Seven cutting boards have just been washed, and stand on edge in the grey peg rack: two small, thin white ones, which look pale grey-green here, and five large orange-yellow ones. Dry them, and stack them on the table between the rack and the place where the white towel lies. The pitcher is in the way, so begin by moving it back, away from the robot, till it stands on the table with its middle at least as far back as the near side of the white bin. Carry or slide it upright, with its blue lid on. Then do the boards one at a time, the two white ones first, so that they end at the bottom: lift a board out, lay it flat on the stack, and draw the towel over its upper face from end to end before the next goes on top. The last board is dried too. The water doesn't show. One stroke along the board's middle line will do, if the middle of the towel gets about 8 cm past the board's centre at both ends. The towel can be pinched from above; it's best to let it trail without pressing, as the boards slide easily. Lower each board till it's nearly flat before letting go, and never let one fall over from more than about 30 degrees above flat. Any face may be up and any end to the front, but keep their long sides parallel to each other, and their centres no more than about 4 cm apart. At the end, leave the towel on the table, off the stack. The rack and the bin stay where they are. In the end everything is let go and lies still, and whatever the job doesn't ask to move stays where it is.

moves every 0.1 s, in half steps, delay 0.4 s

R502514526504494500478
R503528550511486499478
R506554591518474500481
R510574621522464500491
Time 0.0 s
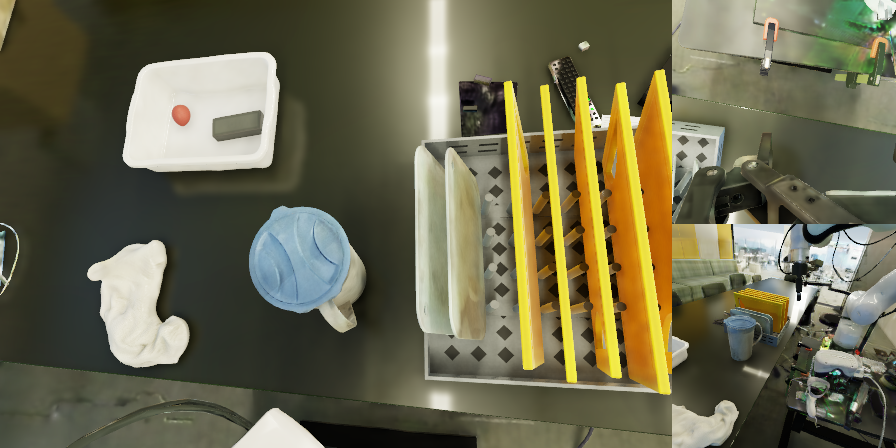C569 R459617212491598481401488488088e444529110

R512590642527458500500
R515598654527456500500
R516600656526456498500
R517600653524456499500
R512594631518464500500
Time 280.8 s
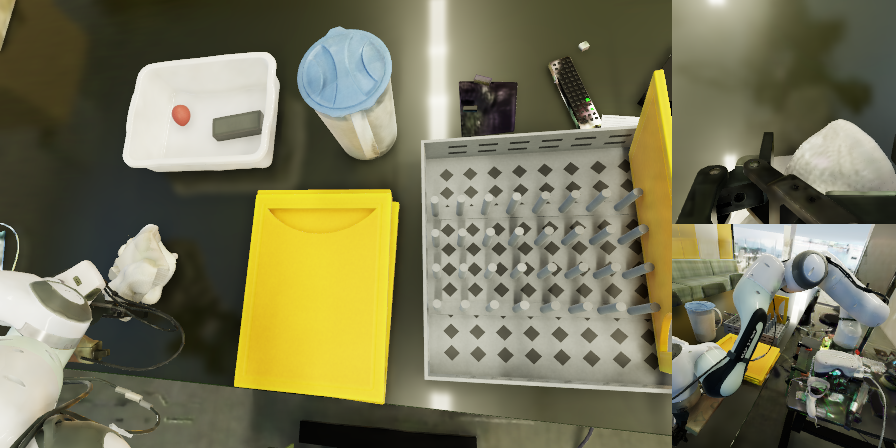C569 R330713270501600499400501505087e409580214

R500502496
hold
hold
hold
hold
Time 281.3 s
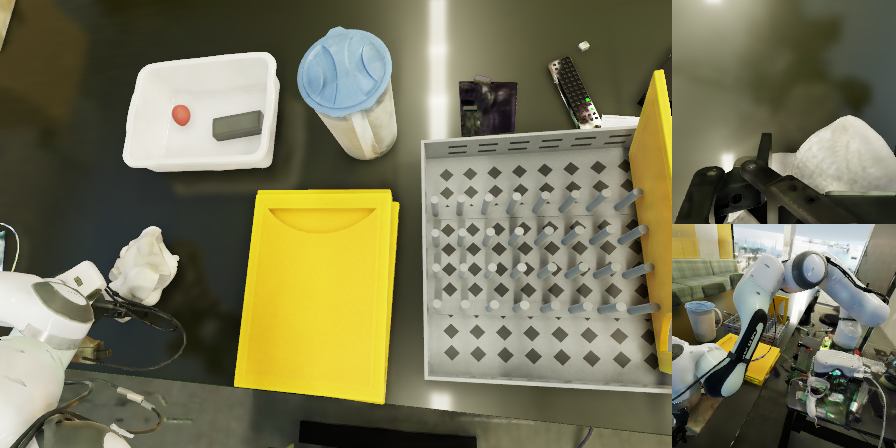C569 R329713270499600499400499505088e409580214

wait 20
R504468498
R506438499
R513386498
R521346494
R555328490496500497460
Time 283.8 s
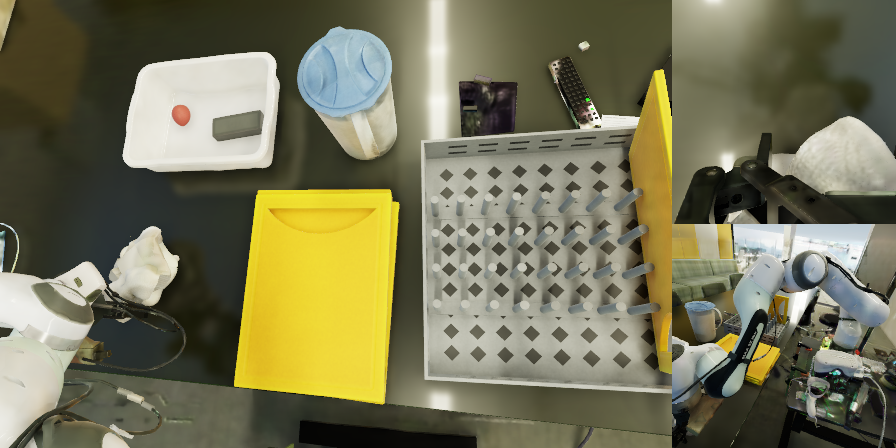C569 R329713270499600500400499505088e409579213

R587326490498498496460
R634360490499496494460
R669396488498494492461
R690430486498494492471e585388434
R695448486499492494480e579402431
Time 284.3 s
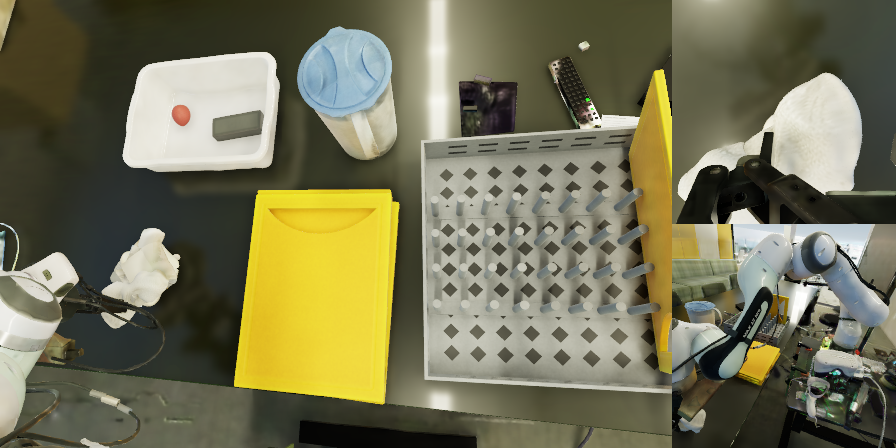C569 R331693273498600502400498507080e414567210

R690454489502492495490
R685456494504490496500
R682454495507490496500
R678454497507490496500
R677452500507490496500
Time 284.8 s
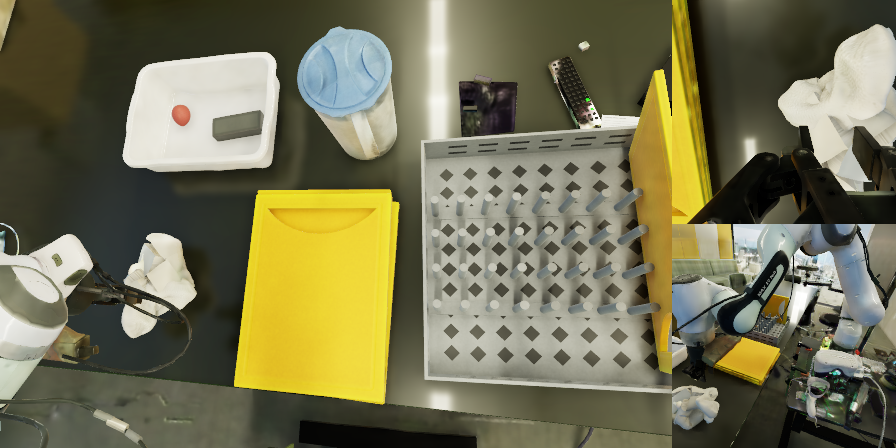C569 R361675275503600503400503509036e428546200

R675452501507490496500
R674452503507490496500
R673454504507490496500
R671456505505490497500
R670456508505490497500
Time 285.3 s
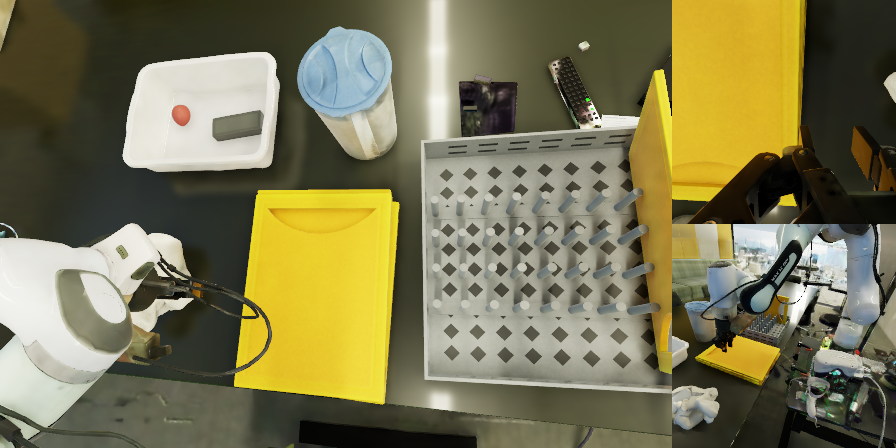C569 R397668276508599507401507508036e439534188

R669456511507488496500
R668458513507488496500
R666458514506488495500
R666460514506488495500
R666460519506488495500
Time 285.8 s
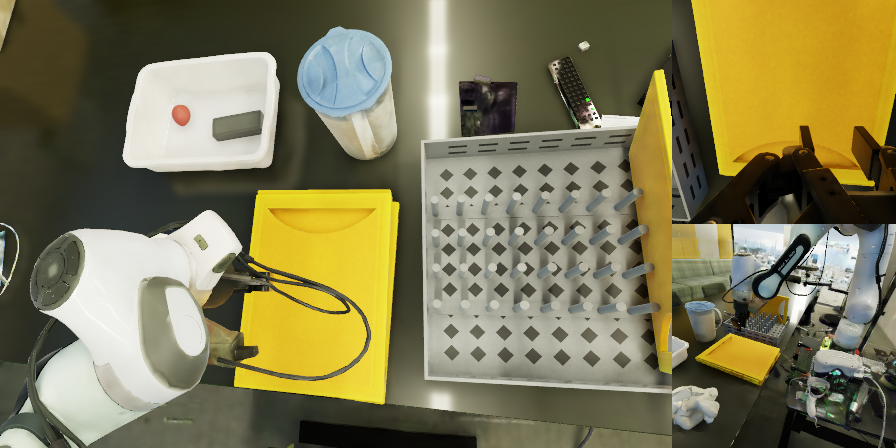C569 R432660278511599510401510508036e445528177

R667462520507488496500
R668462522507488496500
R669460528507488496500
R671460532506488495500
R671460537506488495500
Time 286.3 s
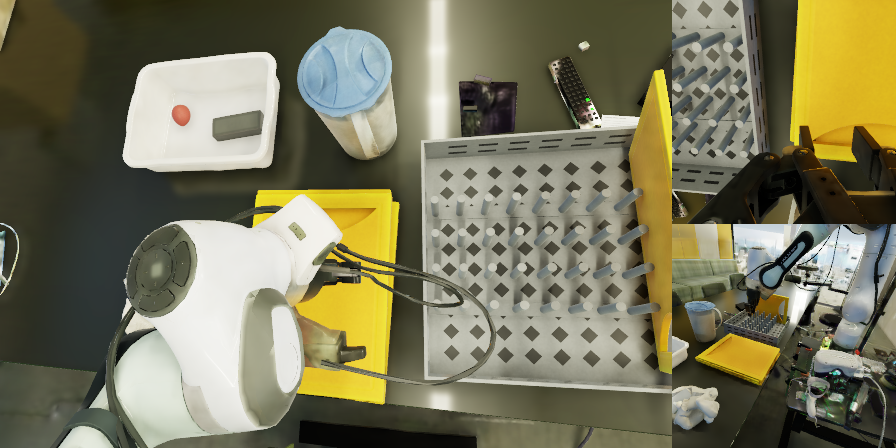C569 R466652279515598514401514507036e450526170

R673464540504488496500
R675470544505488497500
R679476548505488497500
R682482549503488496500
R685490552503488496500
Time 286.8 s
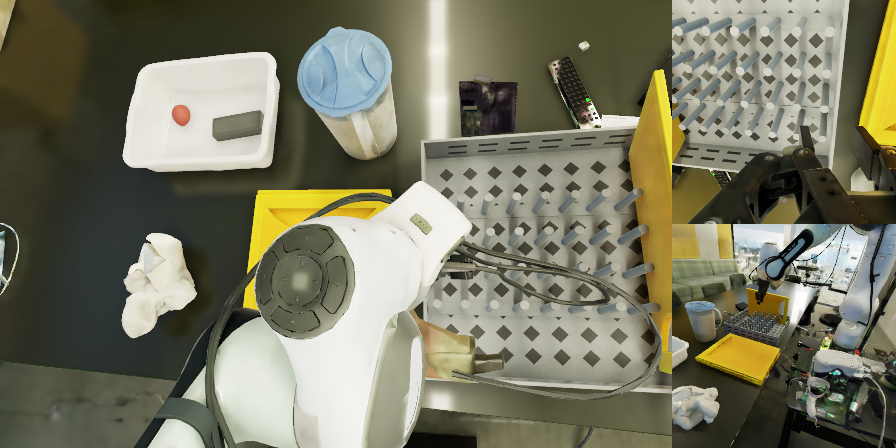C569 R500643279519596519402518507036e455526168

R686496553501490497500e584556572
R688508557500490500500e592568579
R689518559498490501500
R669528562498488501500
R652538562496488502500
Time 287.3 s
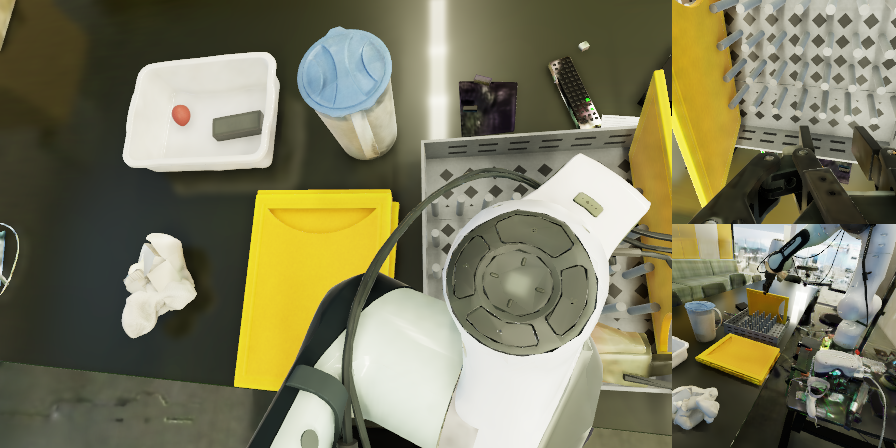C569 R533636281523594523403522507036e464529172

R616548556497490504500
R586552550497490504500
R553542543497490504500
R529530535497490504500
R516518528497492504500
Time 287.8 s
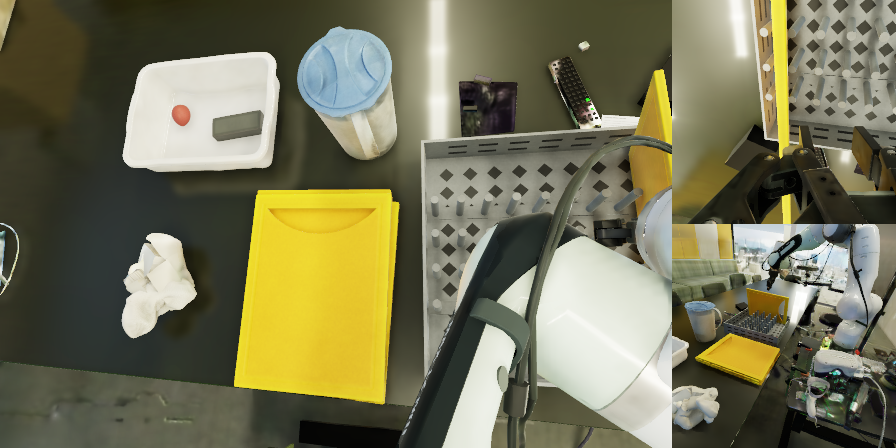C569 R564636285525594525403524507036e477538181

R509512522497492504500
R507510519497492504500
R505512518497492504500
R505512520499492503500
R506508517
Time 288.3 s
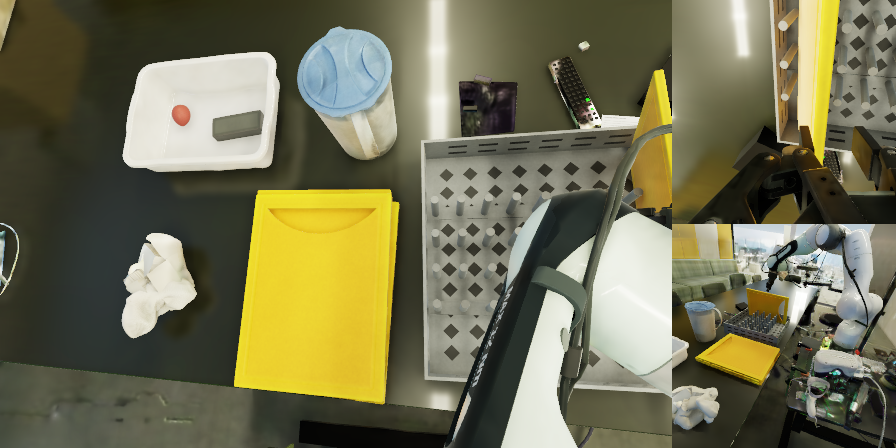C569 R572640289525594525403524506036e483545186

R507502510
R506496504
R504494498
R499494498
R496496497
